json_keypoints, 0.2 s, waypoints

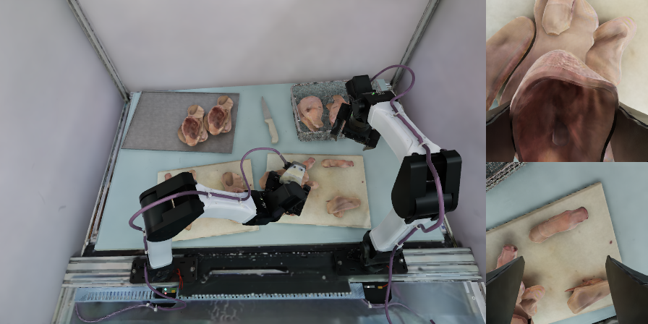R 346 -294 147, 37 -20 -91, -48 -88 0, 83. L 217 -87 51, 71 -40 -58, -50 -87 0, 76. Camera -200 16 931, 53 4 -85, -2 -100 -6
{"right": {"points": [301.5, -270.3, 255.8, 370.3, -249.2, 146.9, 321.5, -339.5, 146.9]}, "left": {"points": [132.3, -39.0, 121.2, 193.0, -129.0, 51.2, 240.9, -45.8, 51.5]}}

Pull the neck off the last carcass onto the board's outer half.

{"right": {"points": [301.4, -270.3, 255.9, 370.3, -248.9, 147.0, 321.1, -339.8, 147.0]}, "left": {"points": [132.1, -37.3, 117.6, 201.8, -114.2, 46.8, 236.9, -49.1, 49.3]}}
